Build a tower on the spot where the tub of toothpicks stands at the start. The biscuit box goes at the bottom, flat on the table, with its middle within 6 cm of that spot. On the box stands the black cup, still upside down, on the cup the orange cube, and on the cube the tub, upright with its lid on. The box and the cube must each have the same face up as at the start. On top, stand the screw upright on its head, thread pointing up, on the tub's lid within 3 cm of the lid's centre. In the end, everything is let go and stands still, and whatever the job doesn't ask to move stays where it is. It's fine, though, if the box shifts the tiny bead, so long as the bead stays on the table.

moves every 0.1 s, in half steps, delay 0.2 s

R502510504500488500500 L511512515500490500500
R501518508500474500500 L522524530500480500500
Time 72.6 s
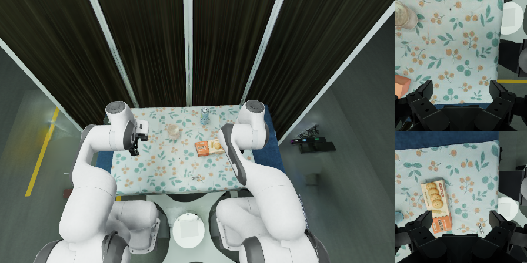C562 R555739364499600501502501400085e558655245 L431740360501600499504499400085e433654242

R503528512500462500500 L536540549500468500500
R503536516500456500500 L549554564498462500500
R503538514500460500500 L543554560498466500500
R503540514500460500500 L545556566496462500500
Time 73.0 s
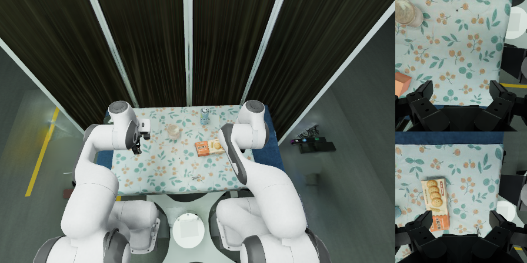C562 R555740365499600501513501401085e559654246 L434742363501600500513500401085e434652246

R503542514500456500500 L545556570496458500500
R501538510500462500500 L539548563498464500500
R501540510500460498500 L541552567498462500500
R501540512500456498500 L545554570498458498500
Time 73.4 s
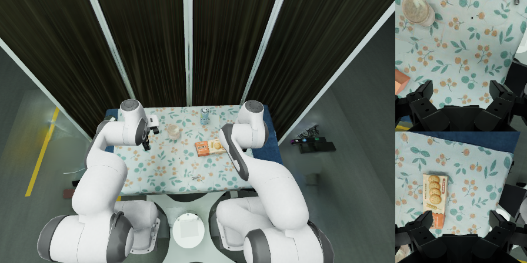C562 R555744367499600500531501405085e561652250 L440749371500600500531500405085e435649257

R501536510500462500500 L539550563498462498500
R503538510500460500500 L543554566496462498500
R503540512500456500500 L547558570498460498500
R503536510502462500500 L541552563498464498500
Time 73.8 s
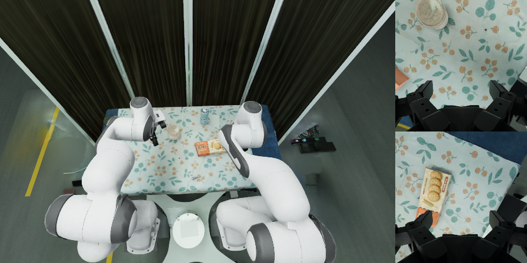C562 R555748368499600500548501412085e563651253 L446756379500600501548501412085e437646269

R501540510500460500500 L543558566498462498500
R501540512500456500500 L543562568498458500500
R501538510500462500500 L535556561498464500500
R501540510500460500500 L537562563498462502500
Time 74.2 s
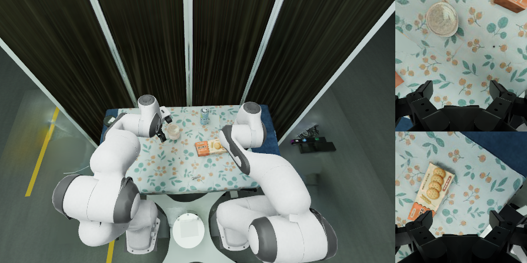C562 R556751370499600500564501423085e564650257 L452762387501600500563500423085e437646281

R503540512500456500500 L537568565498460502500
R501536510502462500500 L531562559500466502500
R501538510502460500500 L530574555500464500500
R501540510502456498500 L526584550500462500500
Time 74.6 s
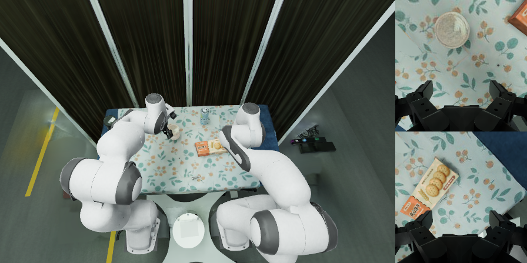C562 R556755372499600500577501437085e566649261 L457770394500600500577500436085e437647293

R501538508500462498500 L523576542500466500500
R501542508500458498500 L520578532498478500500
R503544512500452500500 L518578526500488500500
R503548512500446500500 L515558519
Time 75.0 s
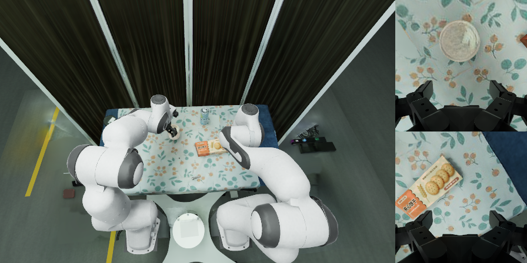C562 R557759374499600500588501452085e566648265 L460779400500600500587500450085e436650305

R503552514500444500500 L511540515
R503552514500442500500 L507520511
R503554514500442498500 L505510510
R503552512500442498500 L503506510
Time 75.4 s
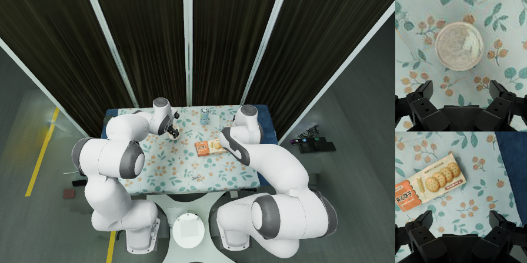C562 R557764375499600500596501472085e567647269 L462787401501600499588499453085e435653311

R503552512500442498500 L503506508
R501552512500442500500 L504508506
R503552510500442500500 L504508504
R503554510500442498500 L502506502
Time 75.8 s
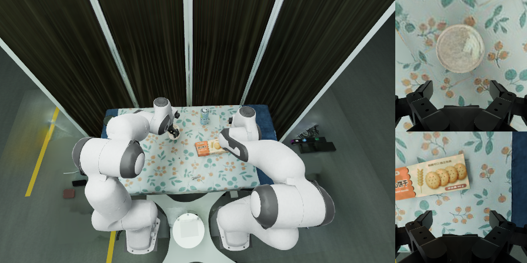C562 R557770378499600500600501503085e567646277 L462787402501600500589500454085e435653312

R501554508500442498500 L500504502
R502556506500442498500
R502554504500446498500
R502544502500460500500
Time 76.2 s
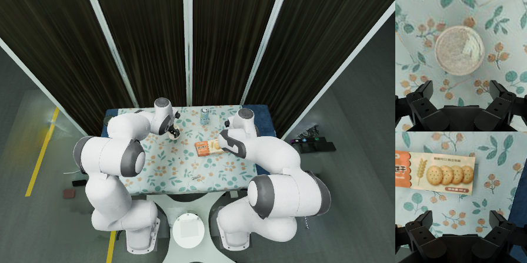C562 R557777379500600500595500531085e566646283 L462788402500600500589500454085e436654313

R500540500500476500500
R498536500500488502500
R496534498500492502500
R496532498
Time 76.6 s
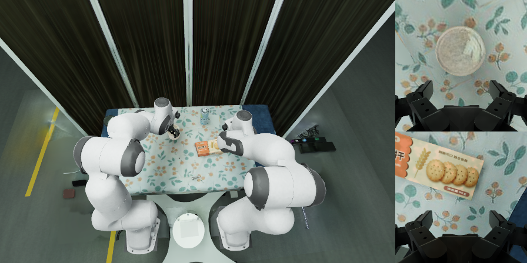C562 R558782380501600500588499547085e564646289 L462788403500600500589500454085e435654313

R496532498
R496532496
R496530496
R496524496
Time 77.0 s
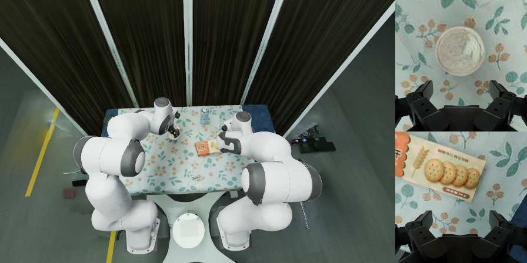C562 R558785381501600500587499549085e563647292 L462788403500600500589500454085e435654313

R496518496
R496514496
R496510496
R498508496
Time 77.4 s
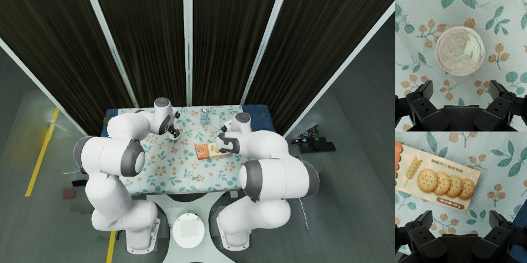C562 R558787381501600499587499549085e561647294 L462788403500600500589500454085e435654313

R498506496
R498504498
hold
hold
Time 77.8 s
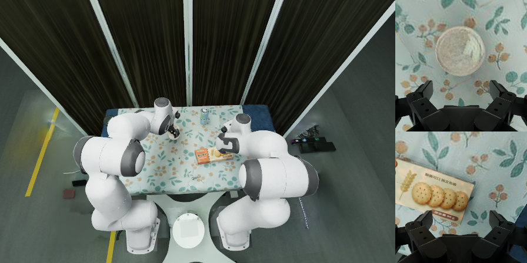C562 R558788380500600500587500550085e561647295 L462788403500600500589500454085e435654313

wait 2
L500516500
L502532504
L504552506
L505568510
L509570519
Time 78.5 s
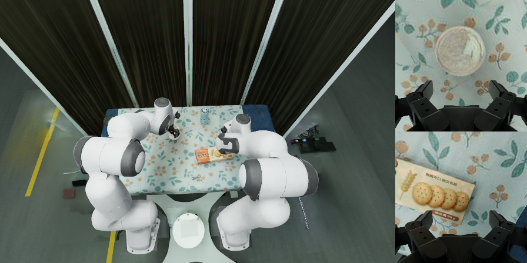C562 R558789380500600500587500550085e561647295 L462789403500600500588500453085e435654314

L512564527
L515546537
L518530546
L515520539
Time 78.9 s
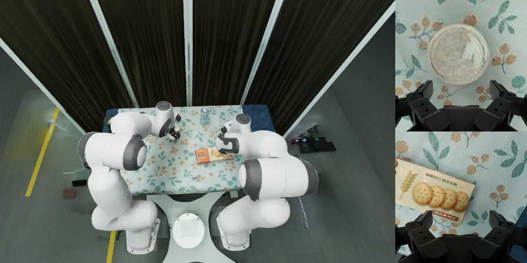C562 R558789380500600500587500550085e561647295 L463797403500600500588500453085e435657319

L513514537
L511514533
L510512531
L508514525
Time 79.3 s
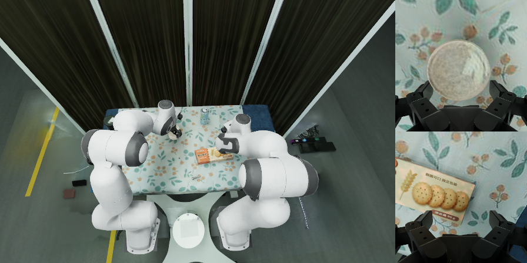C562 R558789380500600500587500550085e561647295 L465798408501600501588500453085e436660323

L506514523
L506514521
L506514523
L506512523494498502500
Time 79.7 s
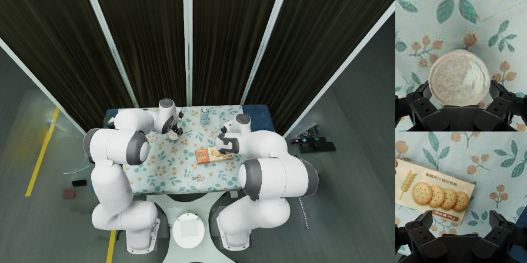C562 R558789380500600500587500550085e561647295 L467798410501600502588500453085e436661325

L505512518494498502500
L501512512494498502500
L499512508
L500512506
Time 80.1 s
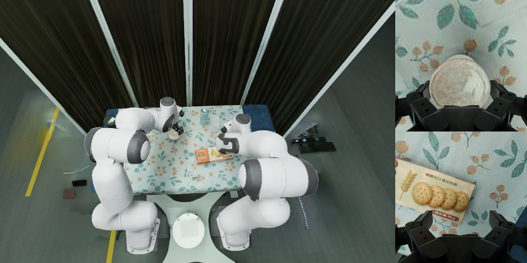C562 R558789380500600500587500550085e561647295 L468798413501600502588500453085e436662326

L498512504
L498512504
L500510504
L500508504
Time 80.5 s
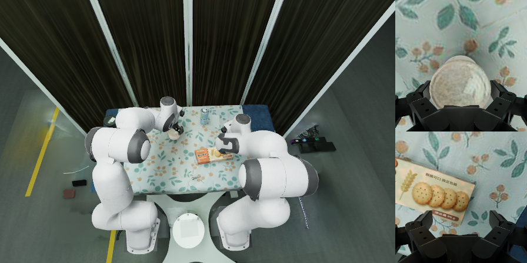C562 R558789380500600500587500550085e561647295 L468799413501600501588500453085e437662327

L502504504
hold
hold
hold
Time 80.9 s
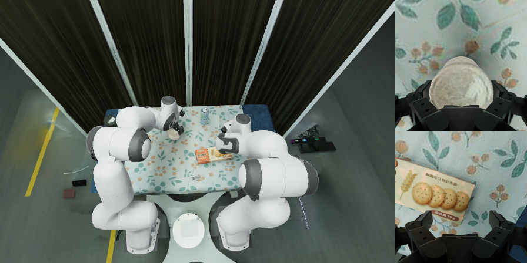C562 R558789380500600500587500550085e561647295 L468800414501600499589499454085e437664328

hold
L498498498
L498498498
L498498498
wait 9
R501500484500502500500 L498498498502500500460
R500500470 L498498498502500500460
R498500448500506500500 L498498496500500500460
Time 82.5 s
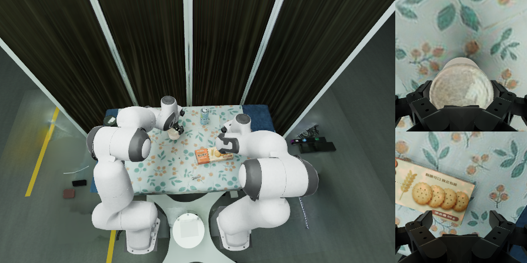C562 R558788380500600500587500550085e561647295 L468800414501600499589499454083e437664329

R498498428500506500500 L500500496500500500460
R496494423 L500498498500500500460
R492492425504504502500 L500498498500500500460
R492490445 L500486500
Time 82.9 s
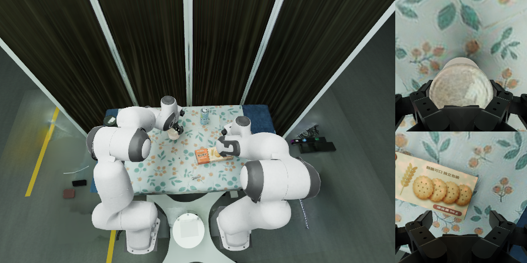C562 R558790375501600498588500548085e562647293 L468800414500600499589499453078e437664328

R493490463 L502474500
R496490480 L502450500
R497492488 L502430500
R497496492 L502410498
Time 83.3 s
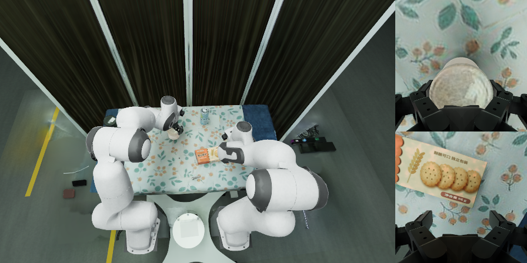C562 R557789369499600498589501546085e565646286 L468799414500600500588500453078e437663327

R498498494 L504398494
L505396492
L481414480
L456436468498504496490
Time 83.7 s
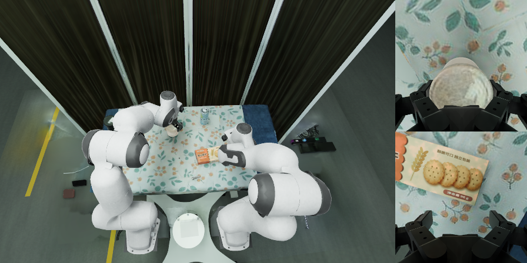C562 R557788367499600500589500546085e566646283 L467787414498600501589502455078e437658321

L439456459496504494490
L424480450496504494490
L418496447496504494490
L418506447498504496490
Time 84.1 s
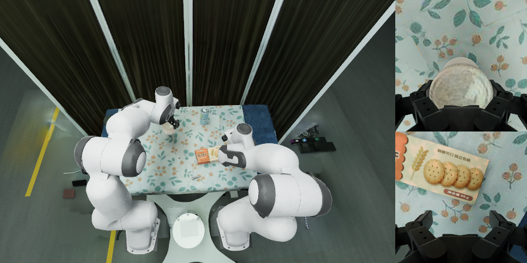C562 R557788367499600500589500546085e567646283 L461777411498600501589502455078e436654312

L420514449500504494490
L423516454502506494490
L425518458504506494490
L423522460504506494490
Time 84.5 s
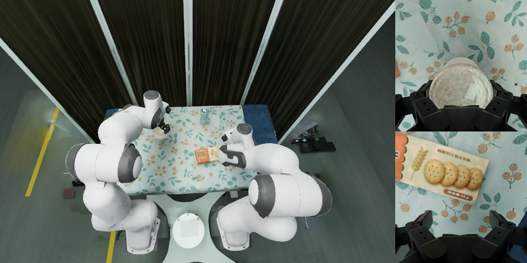C562 R557788367499600500589500546085e567646283 L447778403497600498590501455078e434651306

L425524460504504494490
L425524462504504494490
L450516476504504494490
L463526485504504494490
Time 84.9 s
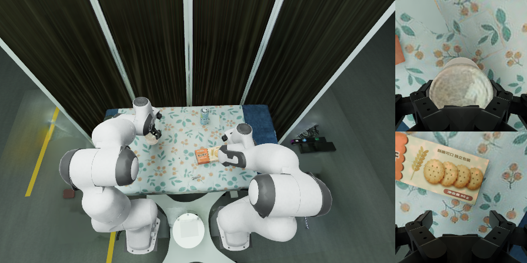C562 R557788367499600500589500546085e567646283 L435782395498600498589501455078e432650303

L476532494506506494490
L480538498506506494490
L482542501504504494490
L486536505502504494490
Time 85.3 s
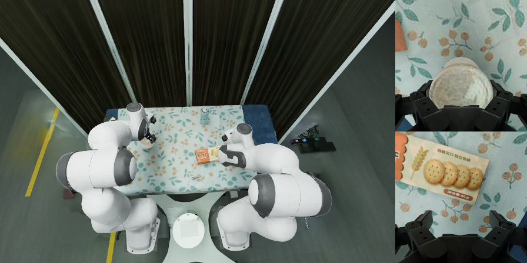C562 R557788367499600500589500546085e567646283 L428786391498600498589501455078e431649302

L491536511502504494490
L495532518504504496490
L496532520504504496490
L499532518504504496490
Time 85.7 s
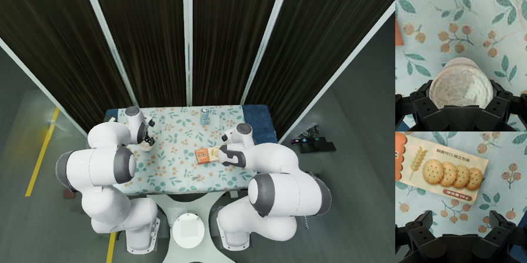C562 R557788367500600500589500546085e566646283 L426790389498600498589501455078e430650303

L497532518502504496490
L497530518502506496490
L497528518502506498490
L496522520504506498490
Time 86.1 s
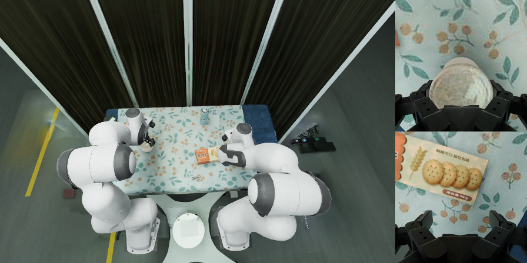C562 R557788367500600500589500546085e566646283 L426793389499600498589500455078e429651306

L494516520504504498490
L494512520504504498490
L494510520
L494510520
